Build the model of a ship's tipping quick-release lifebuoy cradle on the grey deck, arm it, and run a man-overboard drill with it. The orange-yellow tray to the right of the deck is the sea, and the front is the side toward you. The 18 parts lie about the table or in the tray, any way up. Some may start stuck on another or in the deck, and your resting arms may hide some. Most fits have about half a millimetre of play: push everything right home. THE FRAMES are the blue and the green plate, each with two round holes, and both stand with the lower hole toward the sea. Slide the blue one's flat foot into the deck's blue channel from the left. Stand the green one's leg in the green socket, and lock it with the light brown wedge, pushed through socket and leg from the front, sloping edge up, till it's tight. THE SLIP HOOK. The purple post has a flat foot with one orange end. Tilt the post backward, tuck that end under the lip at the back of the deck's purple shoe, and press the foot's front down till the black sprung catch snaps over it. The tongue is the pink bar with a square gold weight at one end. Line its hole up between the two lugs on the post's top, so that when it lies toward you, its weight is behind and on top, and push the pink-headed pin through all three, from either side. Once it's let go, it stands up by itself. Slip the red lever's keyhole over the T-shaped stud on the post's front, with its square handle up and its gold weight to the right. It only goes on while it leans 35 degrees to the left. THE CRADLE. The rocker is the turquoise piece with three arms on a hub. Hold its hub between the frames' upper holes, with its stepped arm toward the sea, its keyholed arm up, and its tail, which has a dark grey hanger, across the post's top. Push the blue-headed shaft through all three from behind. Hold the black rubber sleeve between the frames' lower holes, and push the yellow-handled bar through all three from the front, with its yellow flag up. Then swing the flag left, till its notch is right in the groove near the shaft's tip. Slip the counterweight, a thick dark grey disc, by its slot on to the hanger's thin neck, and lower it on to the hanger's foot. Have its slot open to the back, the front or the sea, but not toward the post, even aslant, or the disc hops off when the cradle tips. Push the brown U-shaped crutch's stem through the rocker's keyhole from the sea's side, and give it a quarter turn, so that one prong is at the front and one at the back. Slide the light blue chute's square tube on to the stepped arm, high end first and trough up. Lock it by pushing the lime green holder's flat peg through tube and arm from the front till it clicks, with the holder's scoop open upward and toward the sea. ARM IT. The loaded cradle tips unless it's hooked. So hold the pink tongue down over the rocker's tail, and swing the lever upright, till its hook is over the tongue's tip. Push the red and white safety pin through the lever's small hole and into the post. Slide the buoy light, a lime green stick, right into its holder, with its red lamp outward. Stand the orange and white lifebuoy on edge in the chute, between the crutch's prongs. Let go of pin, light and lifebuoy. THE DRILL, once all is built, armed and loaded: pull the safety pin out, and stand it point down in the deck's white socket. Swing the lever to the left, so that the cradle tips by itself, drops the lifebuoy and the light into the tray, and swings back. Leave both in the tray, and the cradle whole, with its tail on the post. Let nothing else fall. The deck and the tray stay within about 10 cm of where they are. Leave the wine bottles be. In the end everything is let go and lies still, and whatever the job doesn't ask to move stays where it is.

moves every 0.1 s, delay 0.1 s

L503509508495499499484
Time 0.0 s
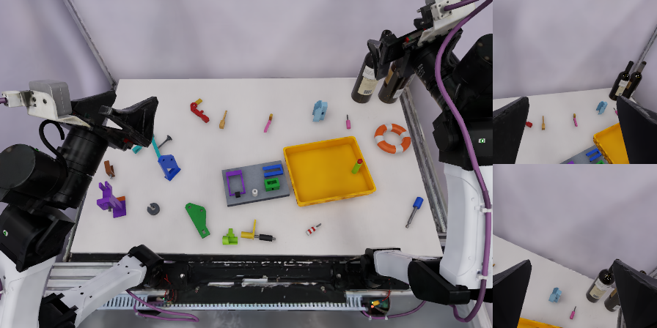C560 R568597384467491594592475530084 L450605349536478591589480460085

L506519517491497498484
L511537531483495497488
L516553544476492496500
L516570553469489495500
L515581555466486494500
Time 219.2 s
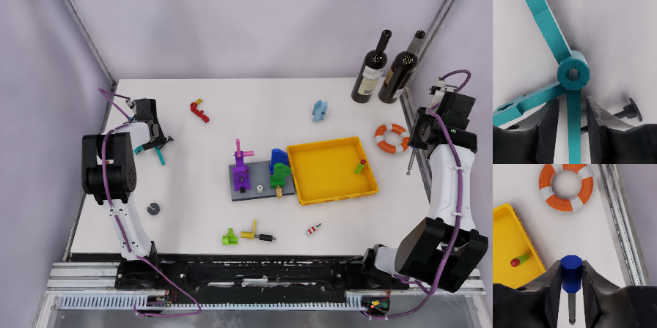C560 R619689382524570567595496469020 L413740410475581554591501540024

L499498501
L499498501
hold
hold
hold
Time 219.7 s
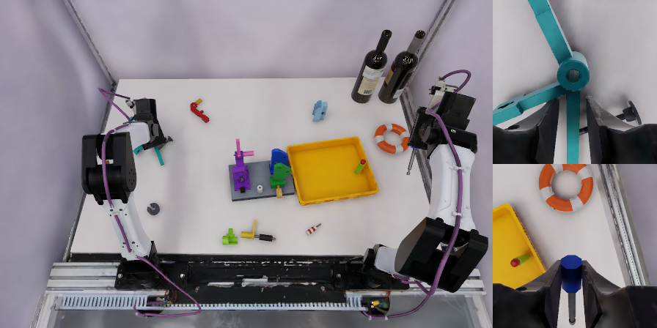C560 R619689382524570567595496469020 L413740410475580554592501540024

L500499501500500500476
L500499501500500500476
L500500500500500500485
L501500500500500500489
L501500500500500500489
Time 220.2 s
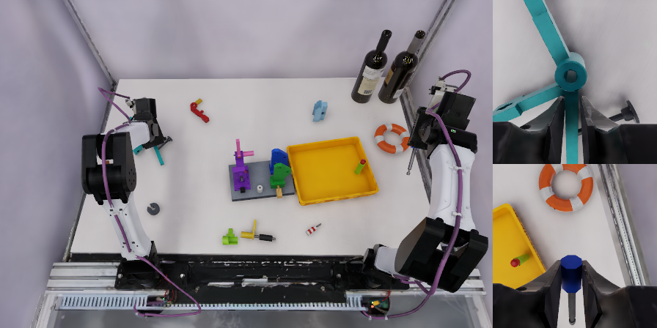C560 R619689382524570567595496469020 L413740410475580554592502540012

L500500500500500500489
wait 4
L501487500
L502475500500500499490
L505451497
L509431493501501499490
L517410486502503501490
L523398480503505502490
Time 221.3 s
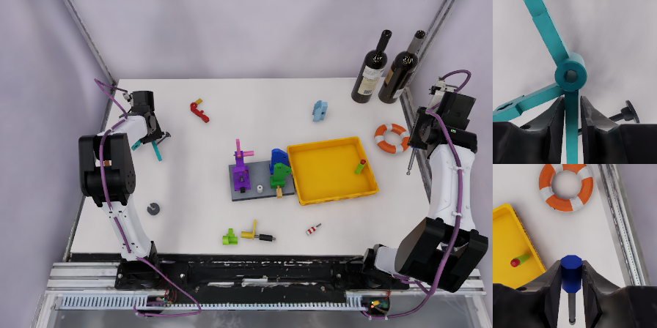C560 R619689382524570567595496469020 L412727411475580554592502540012

L540404482503514509490
L553417484502523515490
L565433487501532523490
L569441491502536528490
L568441492505537531490
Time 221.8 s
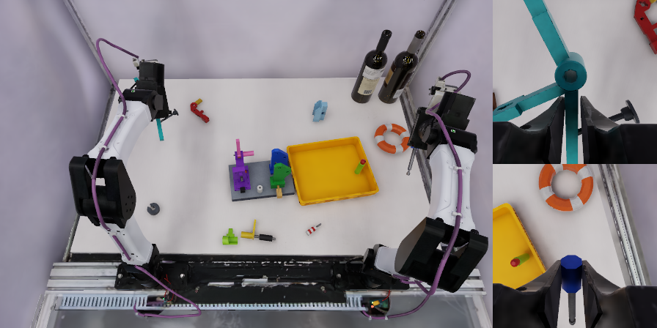C560 R619689382524570567595496469020 L430697411479572566598512518012

L565435493509536532490
L564430490513535532490
L564428488516533531490
L568433483519532531490
L571437482521531530490
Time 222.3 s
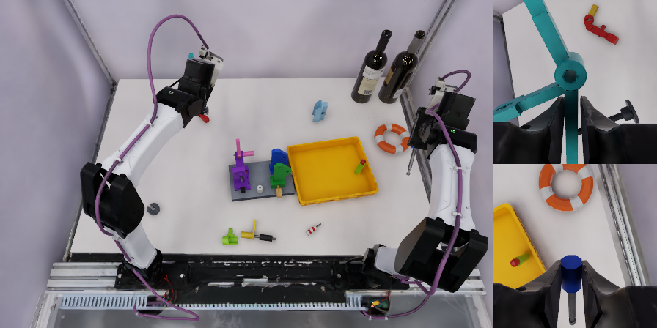C560 R619689382524570567595496469020 L461677409491559580582551472012

L575448476523530529490
L576459472524528528490
L572477464524526527490
L570491458524524526490
L562505450524521523490
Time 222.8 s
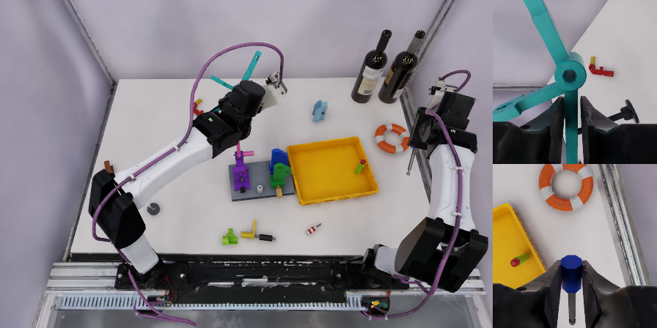C560 R619689382524570567595496469020 L494667399511539591542581460012

L555510445525519519490
L542514438525517515490
L531514434526515512490
L516512432525514509490
L506510432525513507490
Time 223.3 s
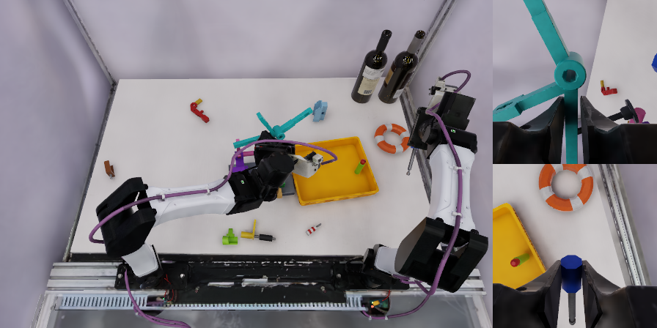C560 R619689382524570567595496469020 L514683374528524593504596474012

L495506446522511504490
L489503460520509502490
L489498493515506499490
L492499517511503498490
L498502539506502497490
